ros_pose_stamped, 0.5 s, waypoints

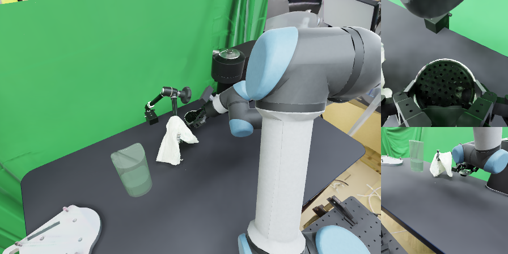R 654 -8 66, 51 43 -74, 64 -77 -1, 82. Camera 57 334 748, 60 -32 -73, -47 -88 0
pose: {position: {x: 0.6545, y: -0.0082, z: 0.0656}, orientation: {x: -0.878, y: -0.318, z: -0.335, w: 0.124}}
gripper: {position: 0.0816}

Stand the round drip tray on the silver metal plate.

pose: {position: {x: 0.5918, y: -0.0266, z: 0.0675}, orientation: {x: -0.863, y: -0.357, z: -0.329, w: 0.138}}
gripper: {position: 0.0716}
